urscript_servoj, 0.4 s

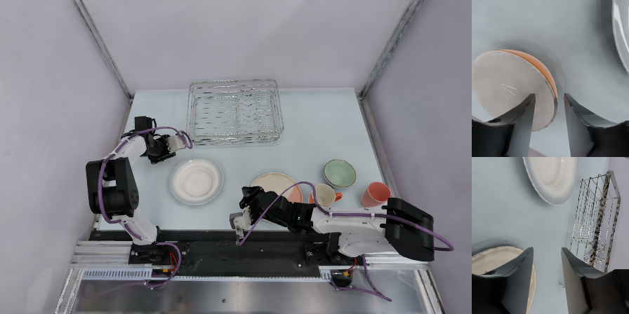R joints 70 70 28 13 11 -64, 176 2 121, 47 75 -47, 52 20 83, 34. L joints 6 99 63 -33 15 77, 376 341 59, 40 -21 -89, -89 -33 -32, 35. Camera -176 11 955, 52 2 -86, 1 -100 -2
servoj([1.2225, 1.2171, 0.4827, 0.2323, 0.1855, -1.1176]) # right
rq_move(156) # right
servoj([0.1132, 1.7236, 1.1032, -0.5713, 0.2583, 1.3442]) # left
rq_move(153) # left

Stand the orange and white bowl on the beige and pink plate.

servoj([1.1503, 0.9568, 0.5347, -0.1821, 0.2253, -0.8889]) # right
rq_move(158) # right
servoj([0.1223, 1.7282, 1.0662, -0.5332, 0.2630, 1.3522]) # left
rq_move(151) # left
